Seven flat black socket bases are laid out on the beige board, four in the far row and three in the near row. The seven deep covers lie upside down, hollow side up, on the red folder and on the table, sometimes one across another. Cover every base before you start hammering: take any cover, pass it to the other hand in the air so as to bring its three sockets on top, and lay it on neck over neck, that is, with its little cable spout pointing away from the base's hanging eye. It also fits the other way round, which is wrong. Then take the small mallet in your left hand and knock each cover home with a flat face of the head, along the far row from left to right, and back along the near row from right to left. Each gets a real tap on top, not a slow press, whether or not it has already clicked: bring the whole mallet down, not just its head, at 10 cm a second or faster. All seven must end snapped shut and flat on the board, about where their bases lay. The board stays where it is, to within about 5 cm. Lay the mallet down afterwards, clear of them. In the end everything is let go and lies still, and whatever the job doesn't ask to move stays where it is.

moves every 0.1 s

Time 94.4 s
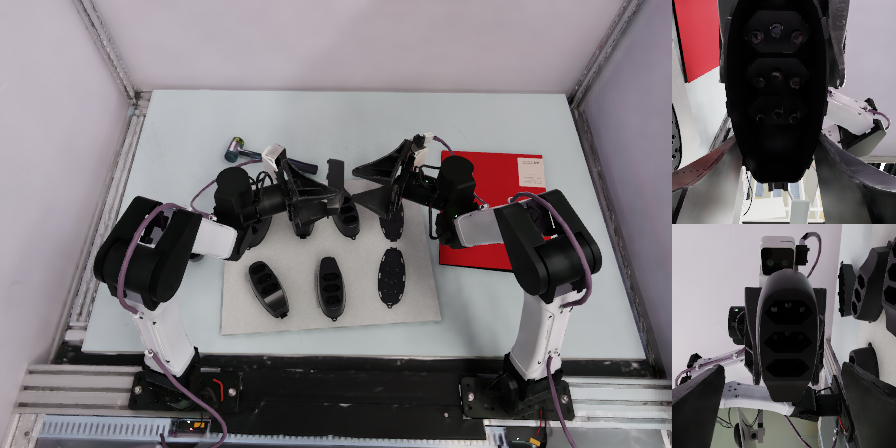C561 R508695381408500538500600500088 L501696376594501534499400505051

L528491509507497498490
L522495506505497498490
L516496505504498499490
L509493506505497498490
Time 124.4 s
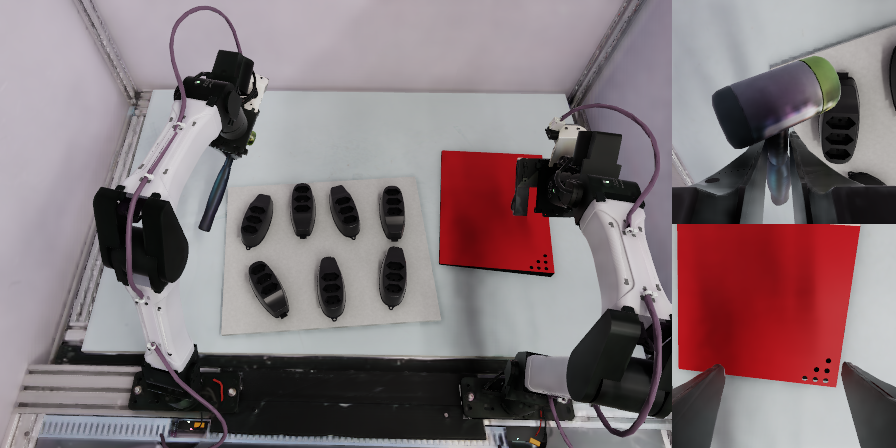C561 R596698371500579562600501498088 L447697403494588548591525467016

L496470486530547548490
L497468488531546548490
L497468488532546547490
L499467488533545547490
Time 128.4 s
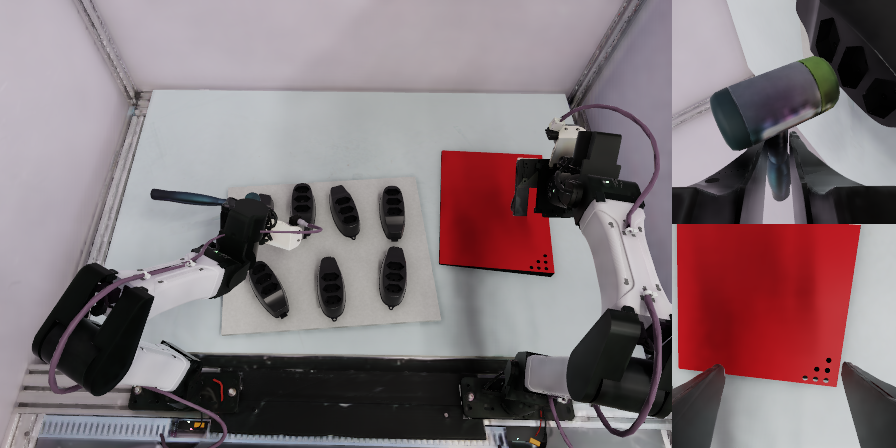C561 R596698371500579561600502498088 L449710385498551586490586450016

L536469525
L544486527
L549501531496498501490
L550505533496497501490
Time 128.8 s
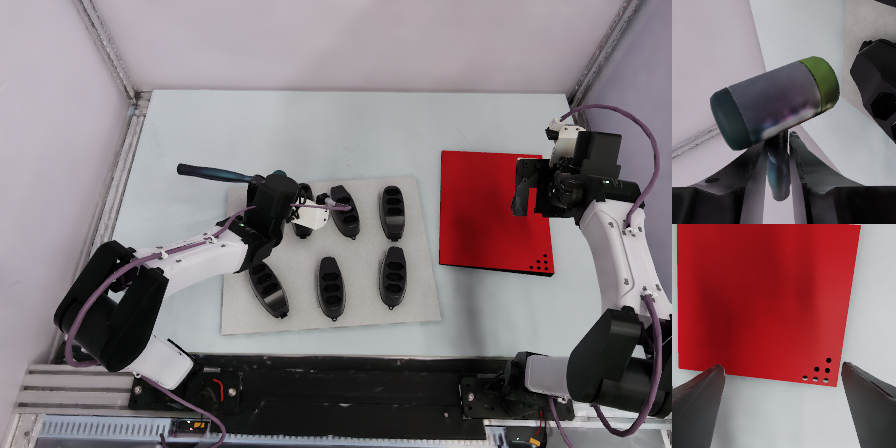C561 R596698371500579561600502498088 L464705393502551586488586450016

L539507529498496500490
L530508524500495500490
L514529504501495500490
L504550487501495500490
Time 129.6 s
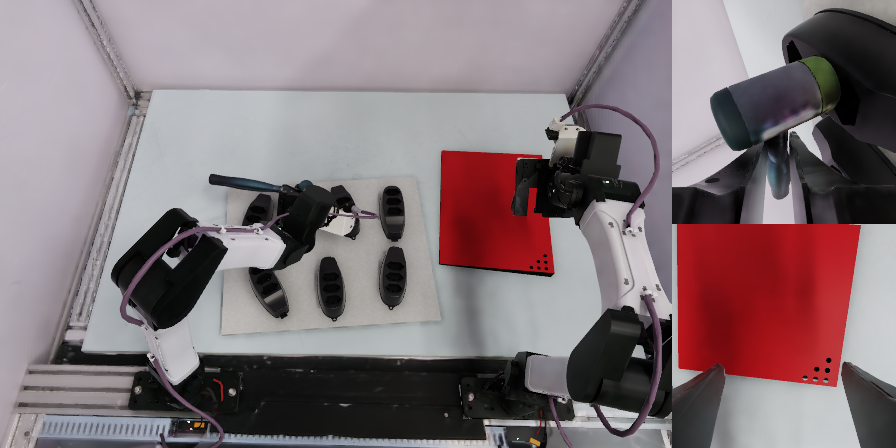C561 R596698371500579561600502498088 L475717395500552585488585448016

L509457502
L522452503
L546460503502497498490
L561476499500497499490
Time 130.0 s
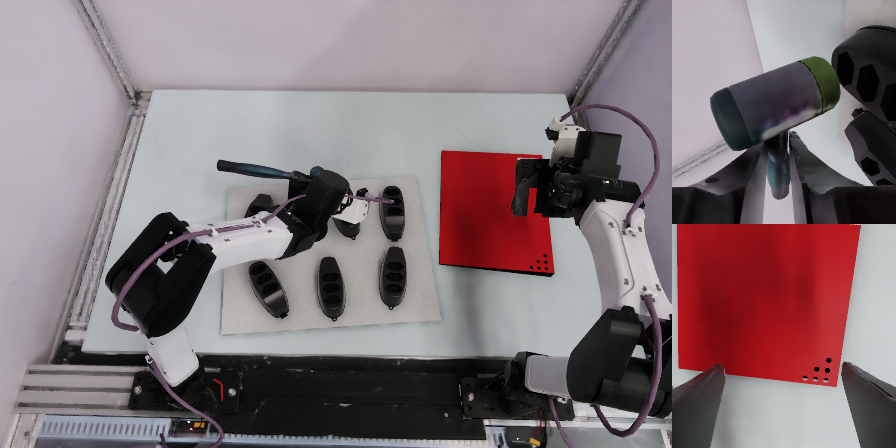C561 R596698371500579561600502498088 L484705396502550587490586450016

L556498497498496501490
L544519496496495503490
L515549485496494505490
L498565476497493505490
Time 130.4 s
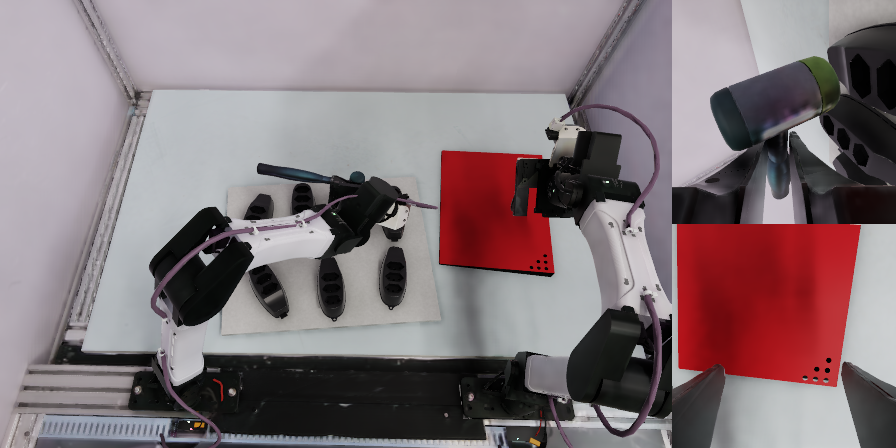C561 R596698371500579561600502498088 L501710393505552585488585448016

L490549481500493503490
L489530489501493502490
L495485500503494500490
L494463503501496501490
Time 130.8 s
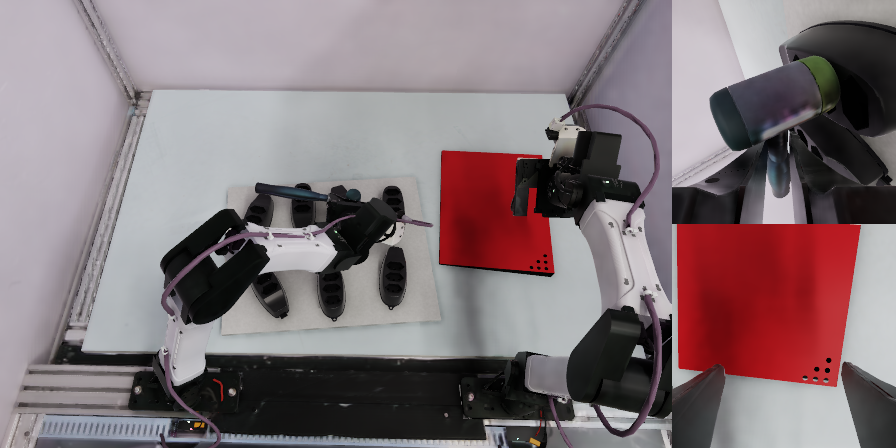C561 R596698371500579561600502498088 L500718390502553585489585448016

L503458506500496502490
L512454509501496501490
L529457513503496499490
L539468514502497501490
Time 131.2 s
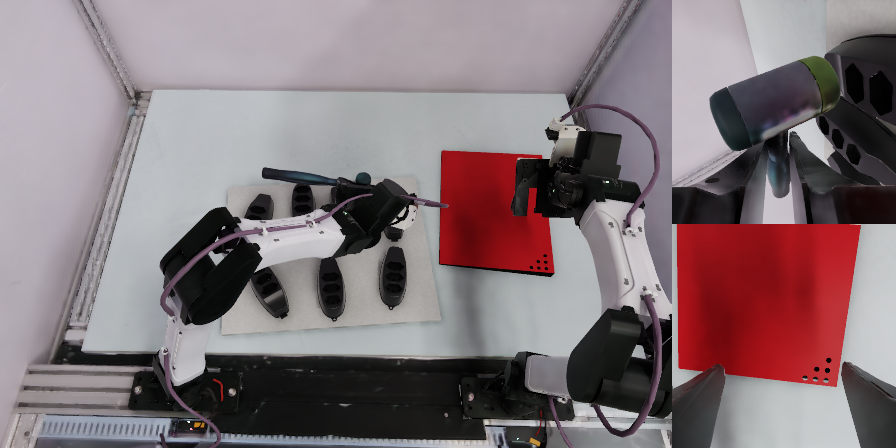C561 R596698371500579561600502498088 L507705393503551586492586449016

L546488514500497504490
L548508514497496506490
L535522510496496508490
L524524507496495508490
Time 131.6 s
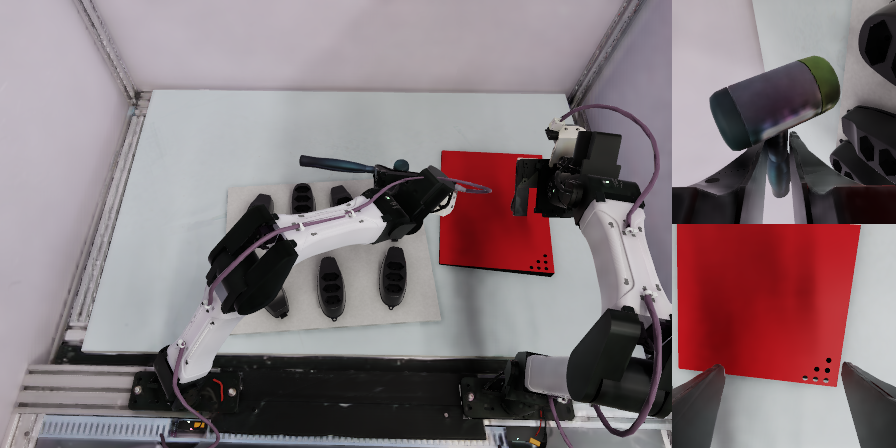C561 R596698371500579561600502498088 L525705398505551586492586449016

L506540491498495507490
L497555479500495505490
L492545479501495504490
L493531486501495503490
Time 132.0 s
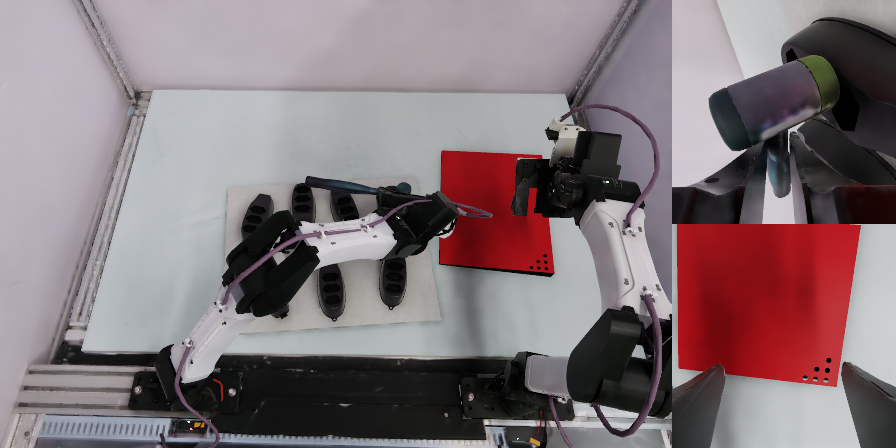C561 R596698371500579561600502498088 L526718393502553585489584447016

L495486499503495501490
L493463504501496503490
L492450496501496503490
L492440488502495501490
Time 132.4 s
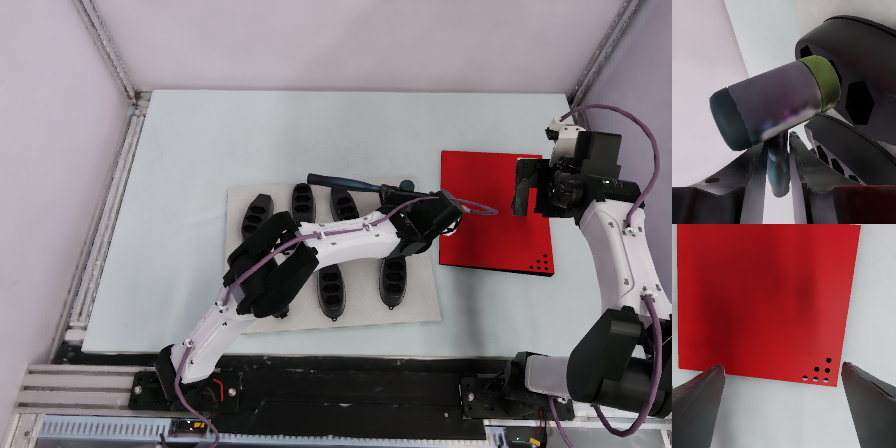C561 R596698371500579561600502498088 L527714393501553585489584447016

L485454470501494502490
L479466455500494503490
L478472440502494502490
L476480431502493503490
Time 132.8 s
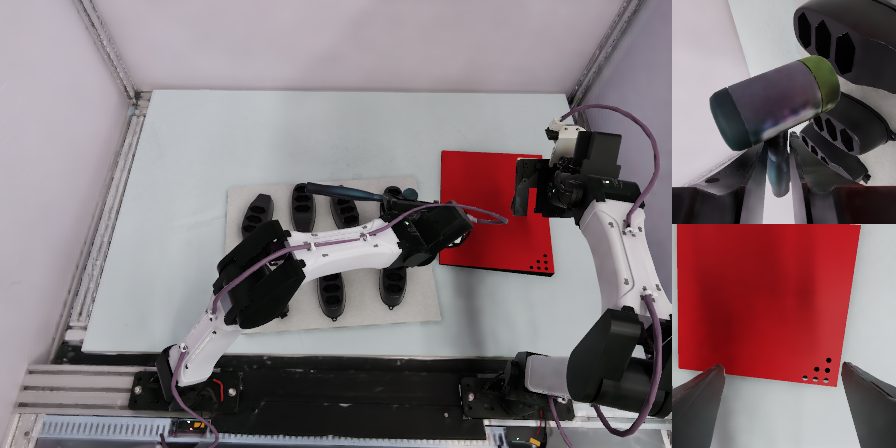C561 R596698371500579561600502498088 L527708380502555584490583446016

L475484428503493503490
L475486429503492503490
L475486438504493503490
L475483447504493504490
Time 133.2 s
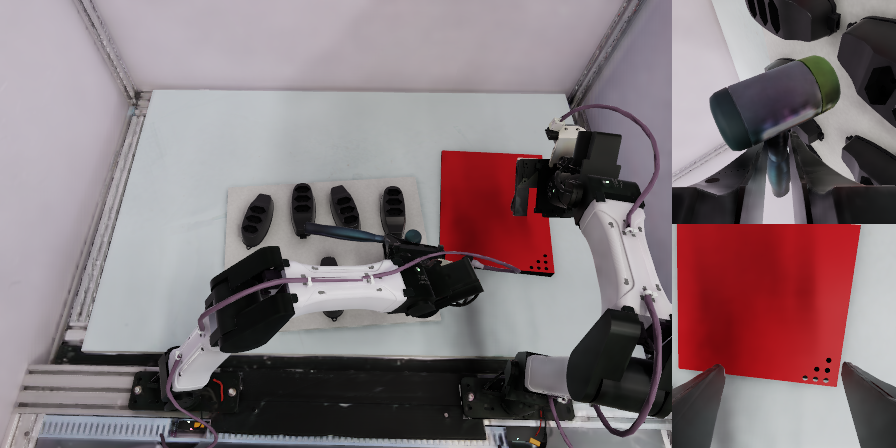C561 R596698371500579561600502498088 L527708358503557582490582444016

L477482465505494504490
L479481478506495505490
L480480491506495505490
L480479498507495505490
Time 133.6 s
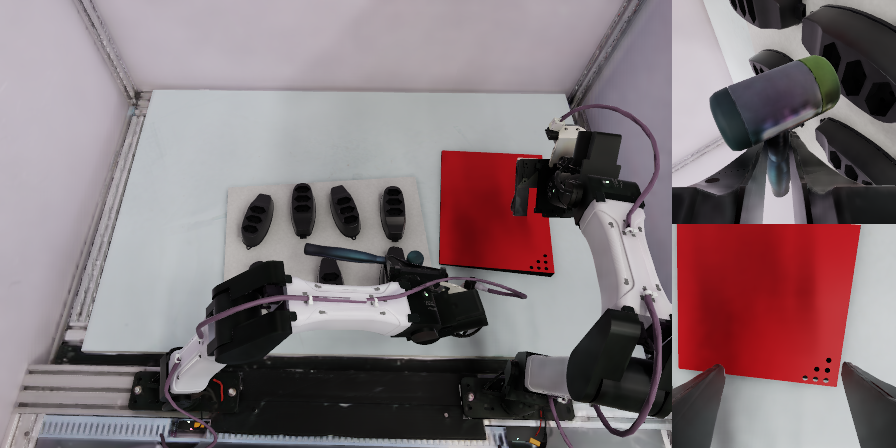C561 R596698371500579561600502498088 L527709349504557582492582443016

L479479503507495506490
L480478504507496506490
L481478504507496506490
L481479504506496506490
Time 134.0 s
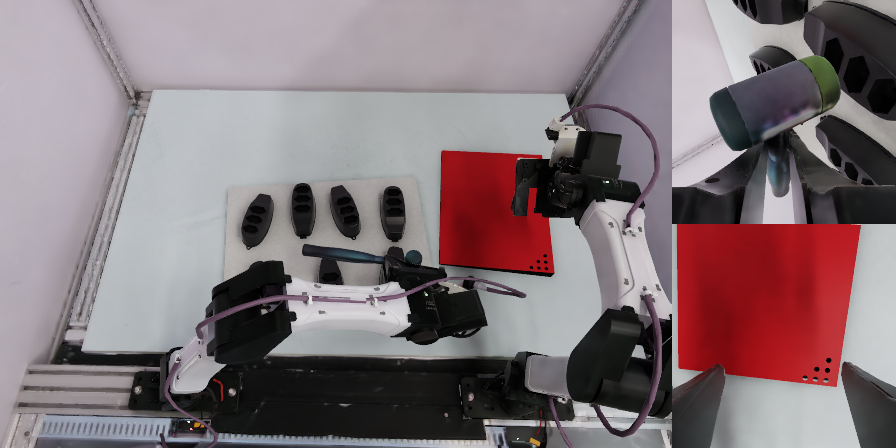C561 R596698371500579561600502498088 L526708349503556583492582444016

L482480504506496506490
L485484503505497506490
L490490502503498505490
L494496501502499504490
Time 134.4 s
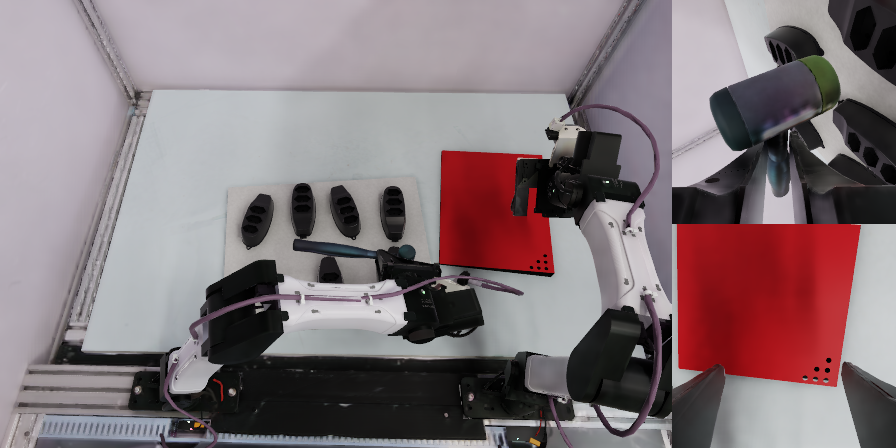C561 R596698371500579561600502498088 L522704350498552585491585448016

hold
hold
L503501500
L503501500
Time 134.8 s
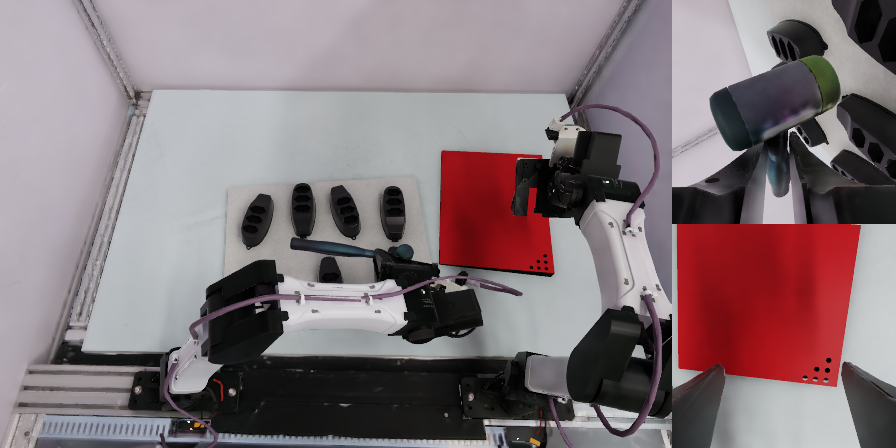C561 R596698371500579561600502498088 L522703350497552586490585448016

L503501500
L502503500
L501504500
L501504500
L501503500
L501503500
L503512511
L506520522
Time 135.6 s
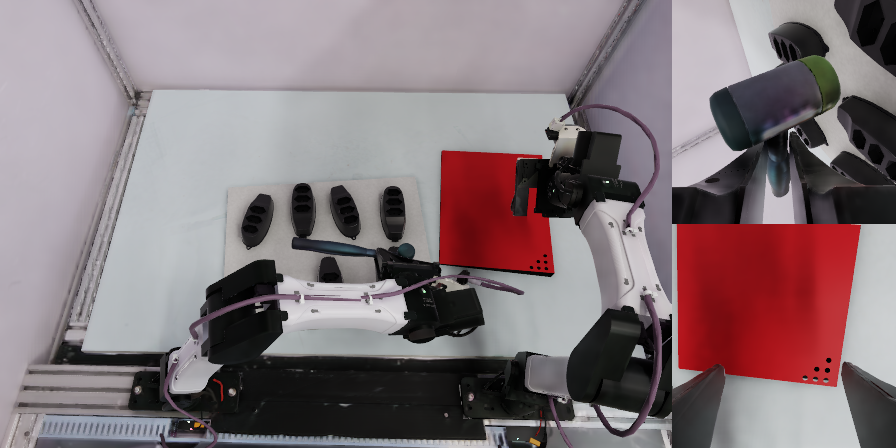C561 R596698371500579561600502498088 L522702350498551586491585449016

L506546508
L502572493
L499570485498502505490
L498554487498502505490
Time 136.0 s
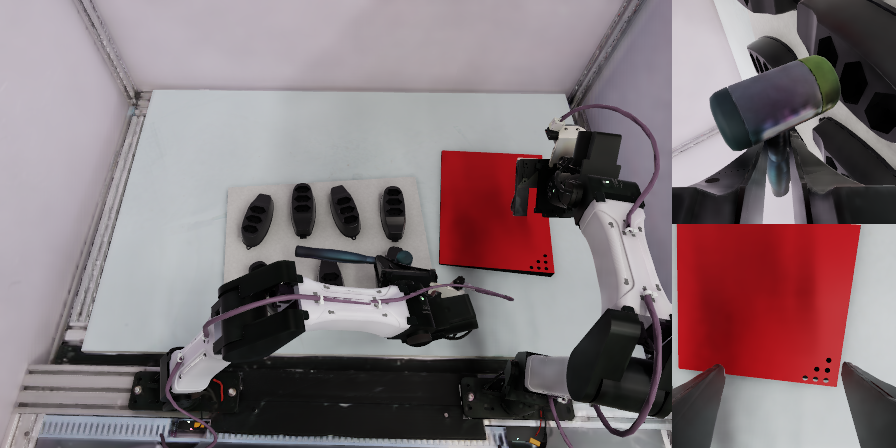C561 R596698371500579561600502498088 L523716351497551586490585449016

L500502495
L501464502
L489459502
L479458500
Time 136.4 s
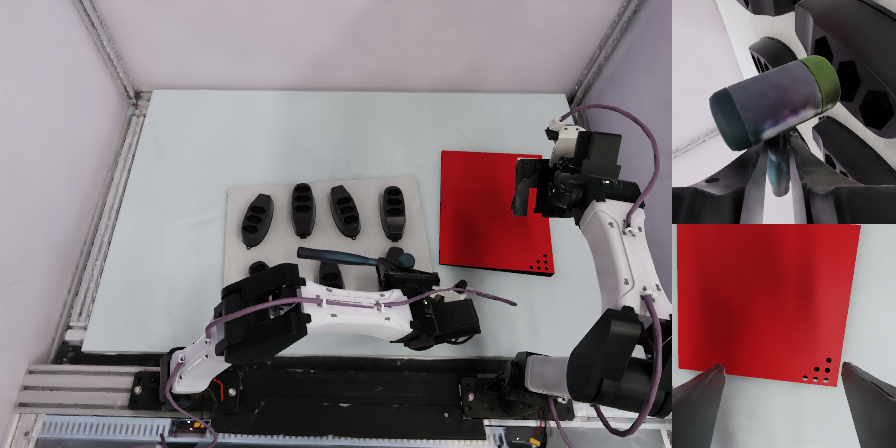C561 R596698371500579561600502498088 L523712350498550586491586450016

L455467498
L437481498497501502490
L426498498497501505490
L428506500497500503490
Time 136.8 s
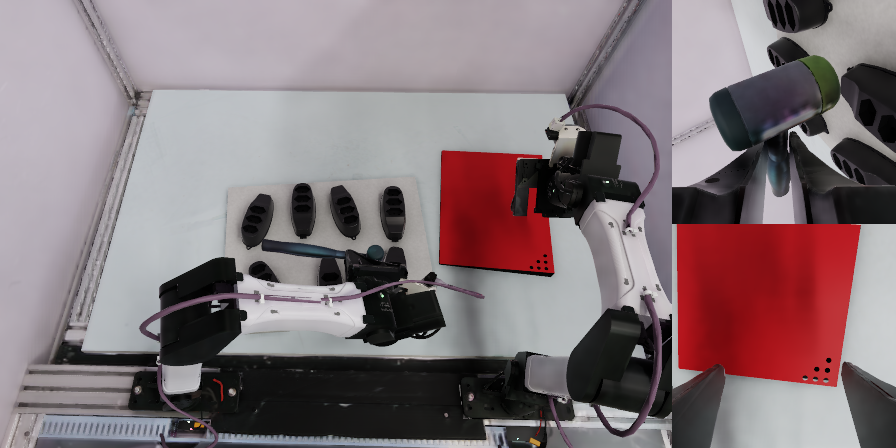C561 R596698371500579561600502498088 L505703349498550587491586450016

L443514500497501501490
L457519500497502500490
L478545488497502500490
L491571476497502500490
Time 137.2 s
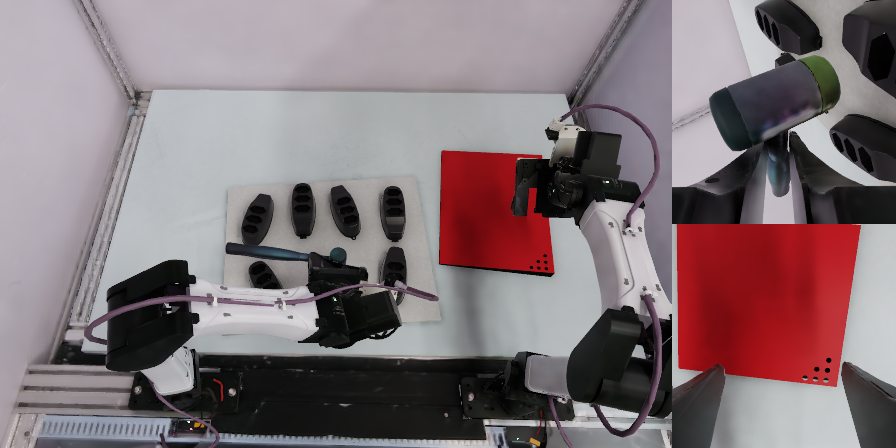C561 R596698371500579561600502498088 L491707349497550587491586450016

L499564477497502500490
L501548483497502500490
L500497496498500498490
L499464503496500497490
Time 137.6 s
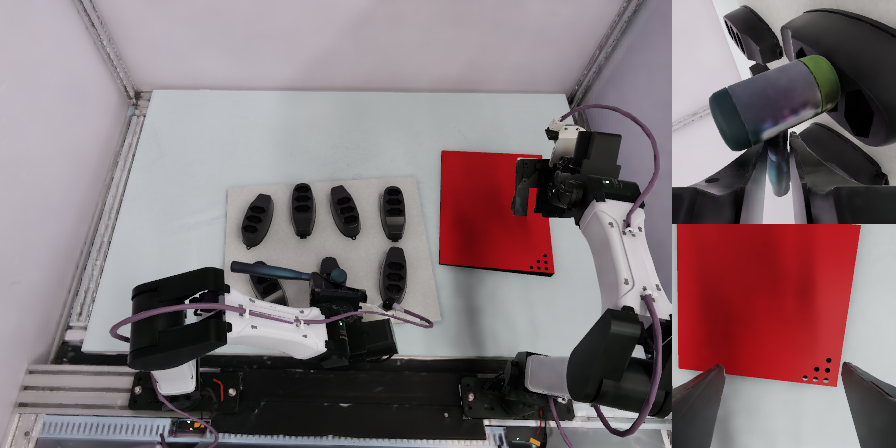C561 R596698371500579561600502498088 L491717344498549587489586451016

L486460505496500499490
L475461508497500499490
L450480511497501503490
L433497513496502509490
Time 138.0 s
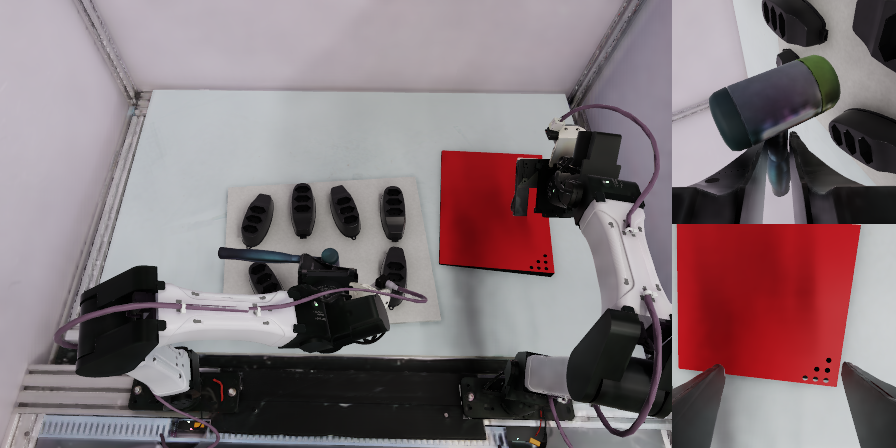C561 R596698371500579561600502498088 L484702347500548588498588452016

L422512514495503511490
L427514515495504508490
L446518513496505504490
L463522511496507503490
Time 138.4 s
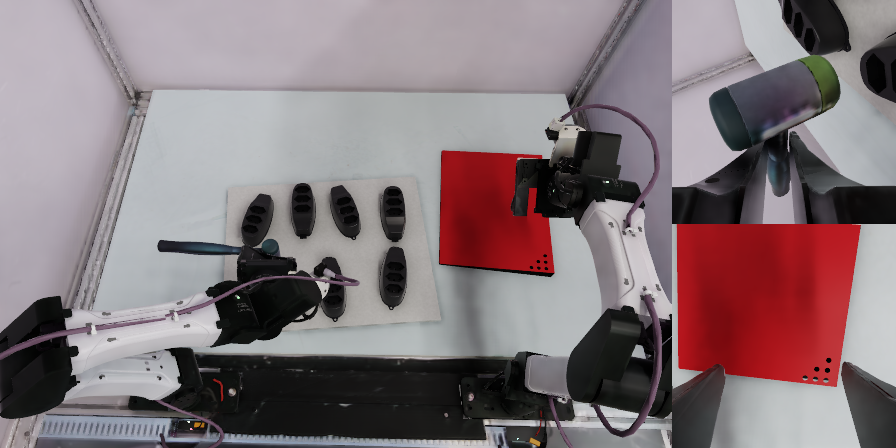C561 R596698371500579561600502498088 L458703352493548587496587451016

L487547496496508503490
L503571482495509502490
L510563482495508501490
L511540488497505498490
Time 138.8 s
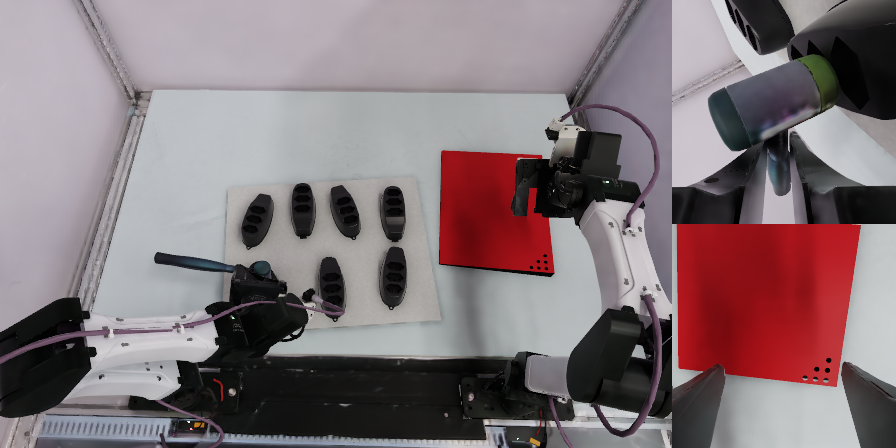C561 R596698371500579561600502498088 L455717348495550586486585450016

L508489501500501492490
L506467502497502494490
L503459502496502497490
L502461501495502499490
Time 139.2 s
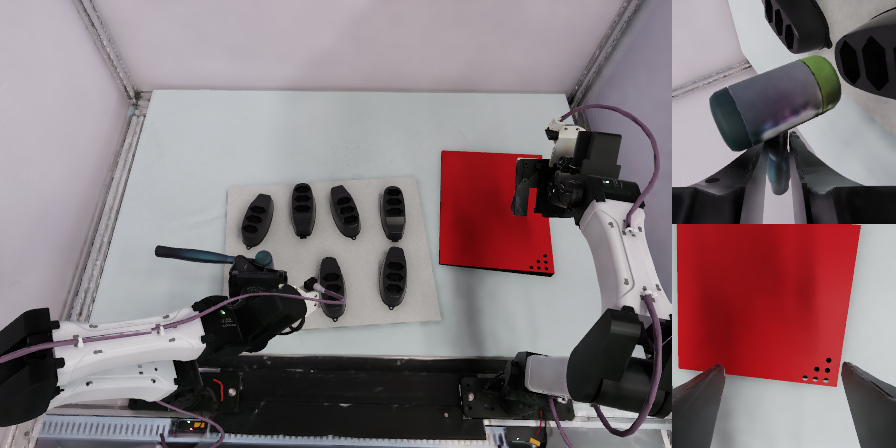C561 R596698371500579561600502498088 L457705349499547588496588453016

L499480502489498500490
L497493503484495500490
L500494514481486486490
L504492523479479474490
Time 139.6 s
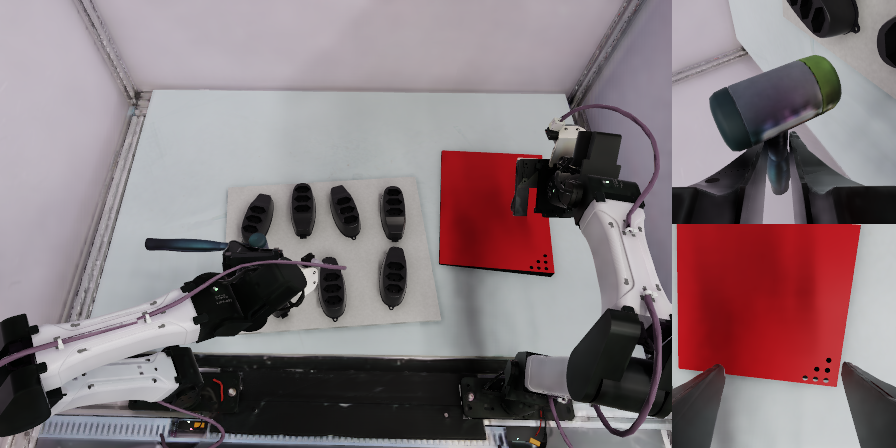C561 R596698371500579561600502498088 L455697353492555583506584446016

L505496533477470463490
L507501538476465456490
L509506540475462453490
L512508539474461450490
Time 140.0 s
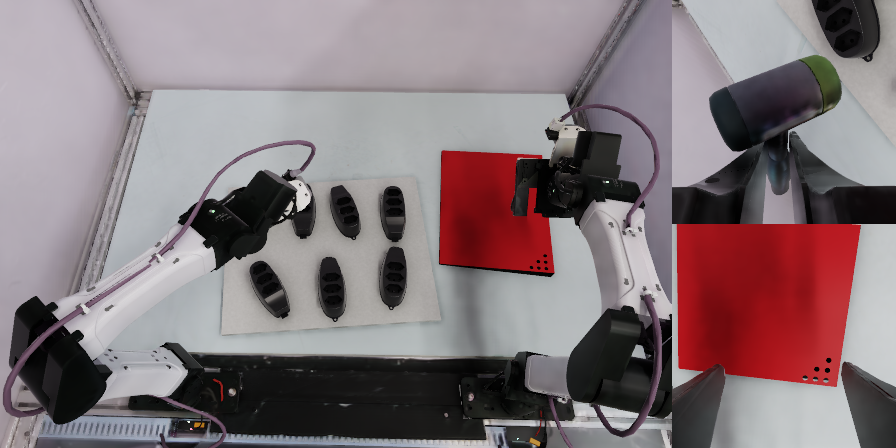C561 R596698371500579561600502498088 L451691367484571568556563447016

L514507539475460449490
L516504540476459448490
L517505543479458447490
L518506546481456447490
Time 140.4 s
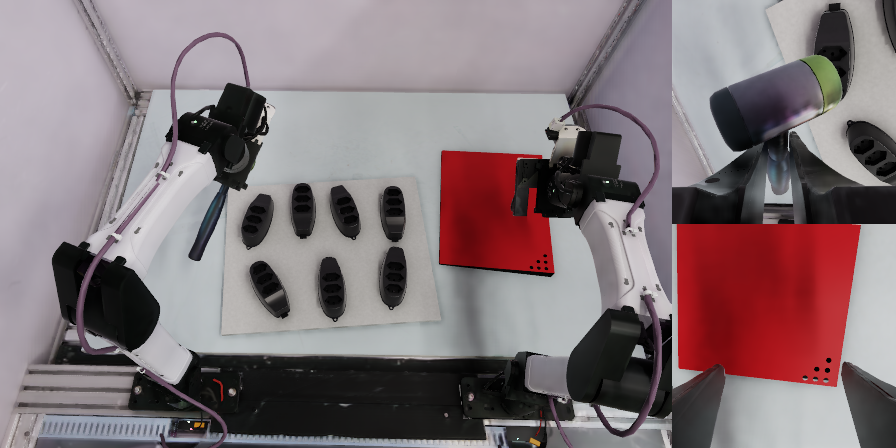C561 R596698371500579561600502498088 L448688384490586550594525476016

L518511550485453448490
L518514555487451449490
L518518558490448451490
L518520561491446451490
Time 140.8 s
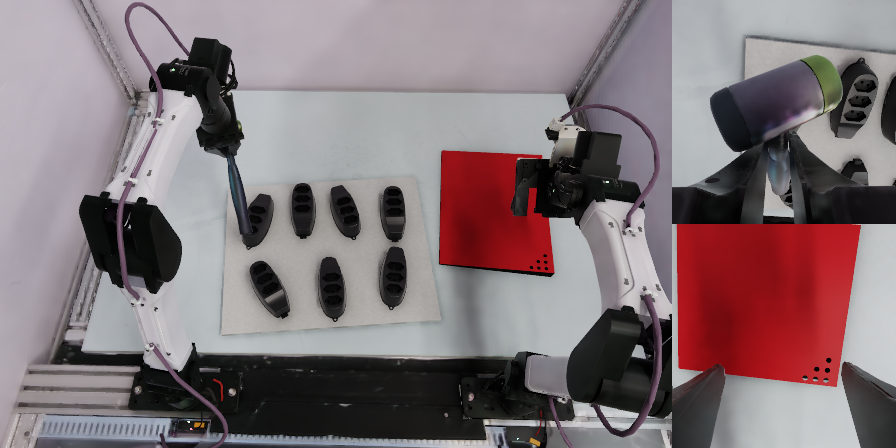C561 R596698371500579561600502498088 L445691402499591542596489526016

L517520562492445452490
L517518564493445452490
L515515566497449453490
L514513568500453455490
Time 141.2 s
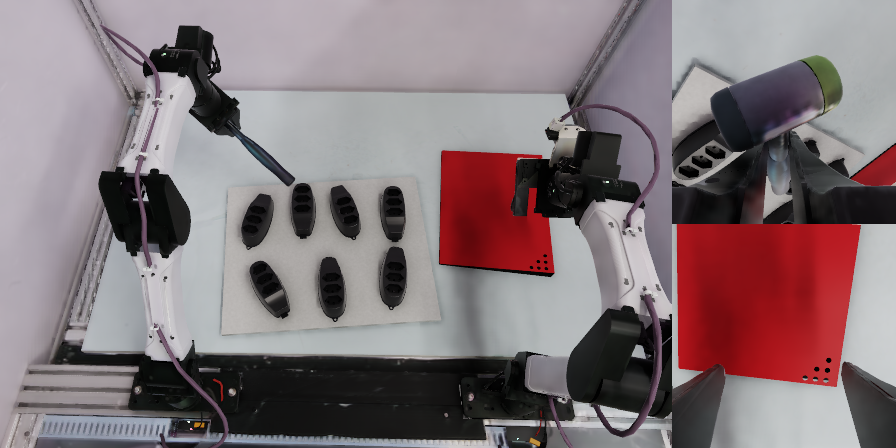C561 R596698371500579561600502498088 L444699420505591540561465571016

L514524555501464462490
L515532548503474468490
L517533532506487475490
L518531523509495480490
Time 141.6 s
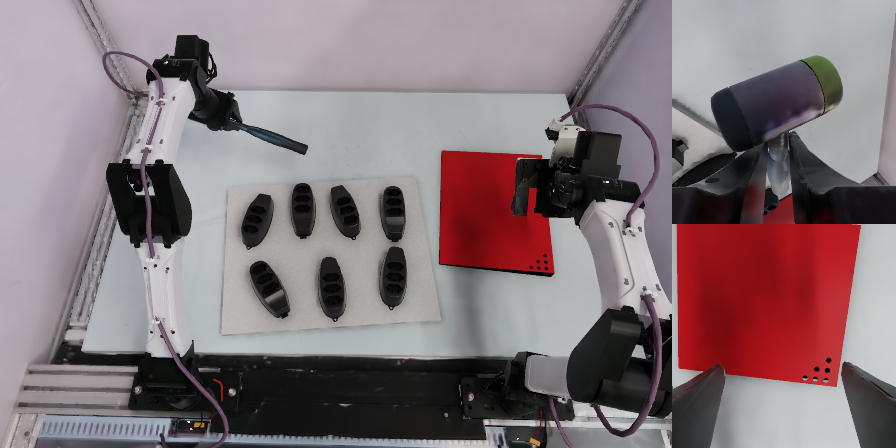C561 R596698371500579561600502498088 L443711430507591541532459585016

L518538515507500483490
L518533512507502485490
L517516512508502485490
L517509511506502485490
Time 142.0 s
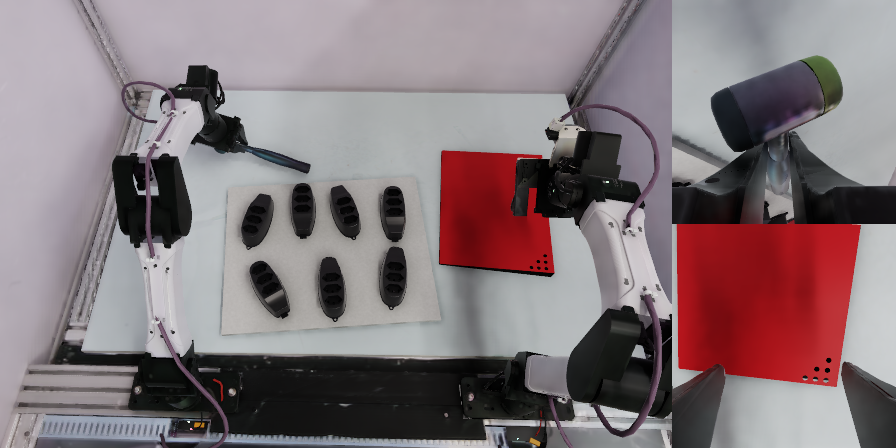C561 R596698371500579561600502498088 L443727428507592538530461587016

L517501510505502485490
L517497508505503485490
L517497507504503485490
L517498507504503485490
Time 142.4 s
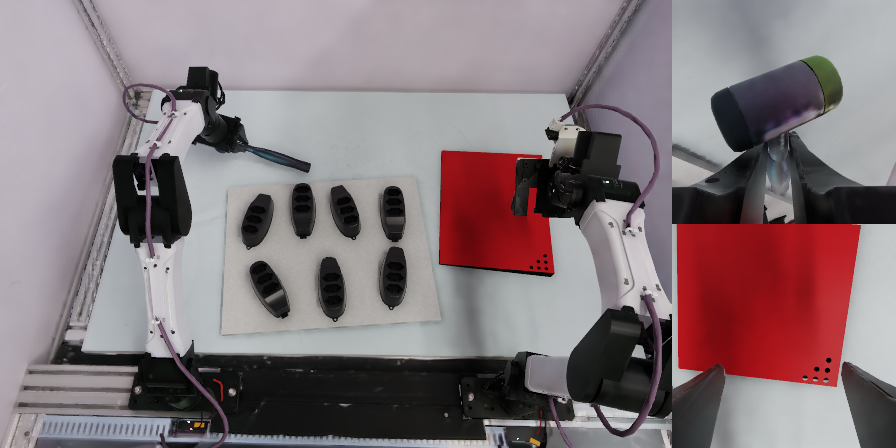C561 R596698371500579561600502498088 L443727429507591540530460587016

L517498505503503485490
L517498505503503486490
L516498504503503486490
L516498503502503488490
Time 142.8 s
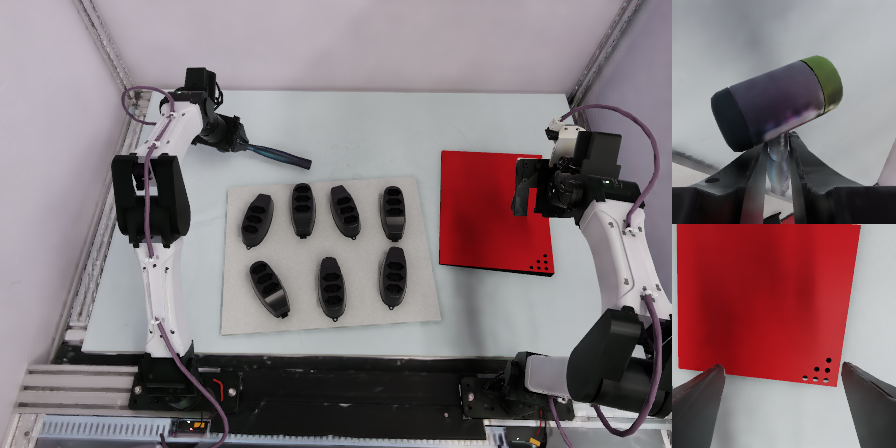C561 R596698371500579561600502498088 L443727431511590542527457586016

L516497501501503490490
L515496501501503492490
L512497500501503493490
L509499499500503495490
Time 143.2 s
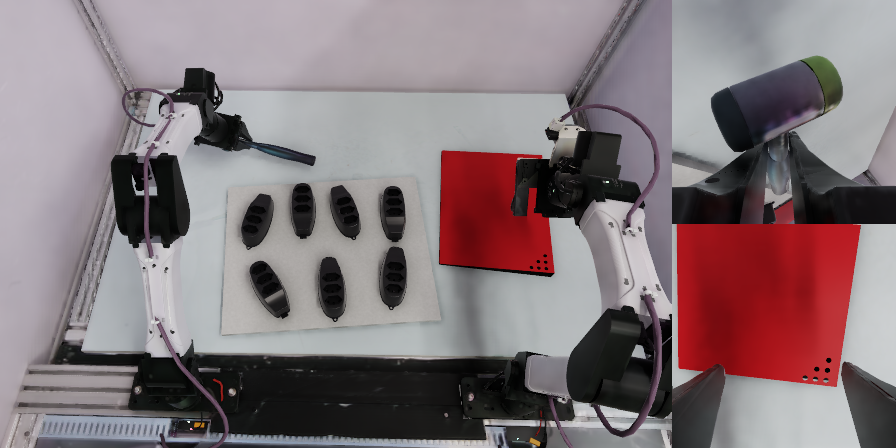C561 R596698371500579561600502498088 L446726431518589543525454585016

L506500498499502497490
L503501498
L501502498
L500502498
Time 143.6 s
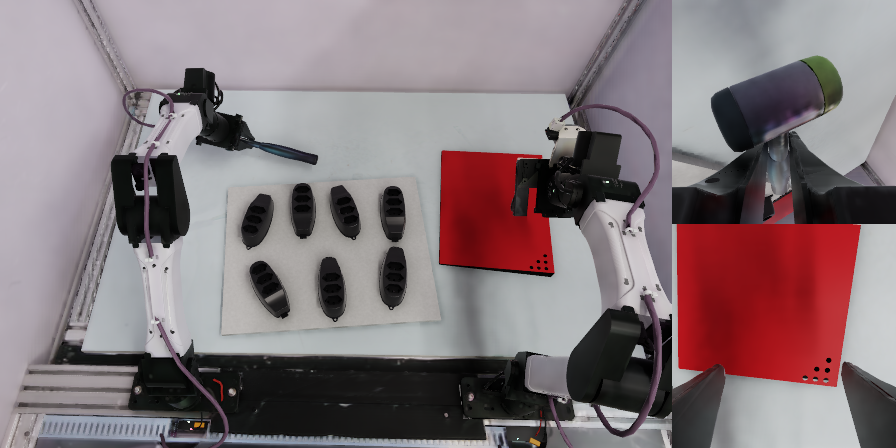C561 R596698371500579561600502498088 L447726431520588543525453585016

L500502498
L500502498
hold
hold
hold
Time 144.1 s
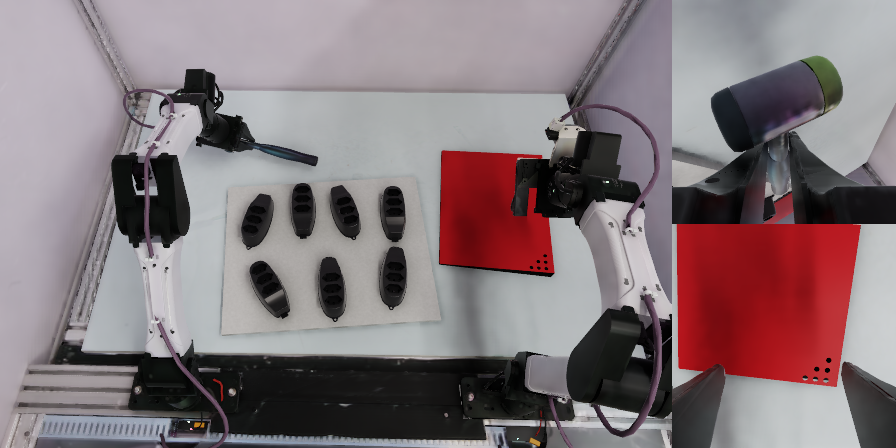C561 R596698371500579561600502498088 L447727431520589542525454585016

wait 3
L499499501
L499502502
L499506503
L500511504501500500490
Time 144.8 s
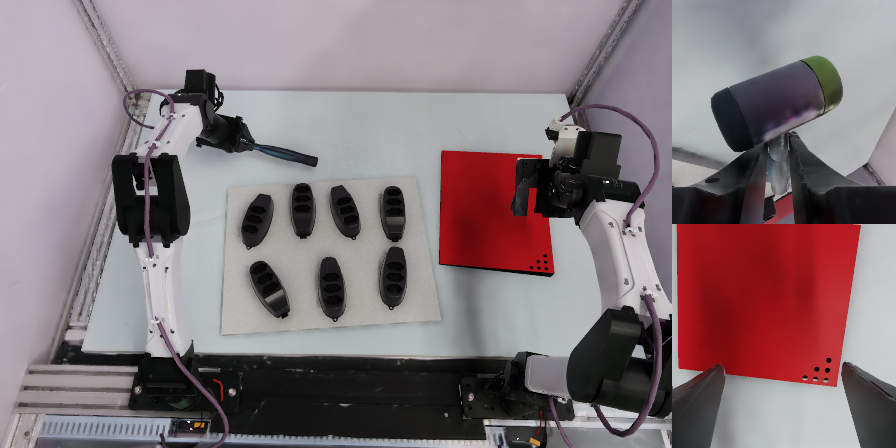C561 R596698371500579561600502498088 L447728430520589541525455585016

L500515505
L500517506
L500519505
L500519502
